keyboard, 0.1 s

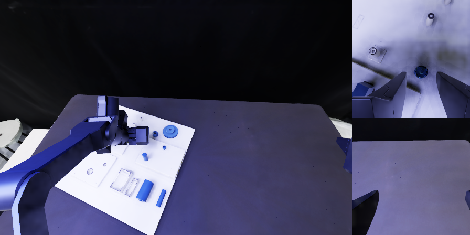R 360 269 147, 8 64 76, 99 0 -10, 86. L -192 506 312, -1 87 50, 100 -1 4, 29. Camera 543, -1 78 63, 100 2 0

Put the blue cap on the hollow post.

L> f2 w1 x1
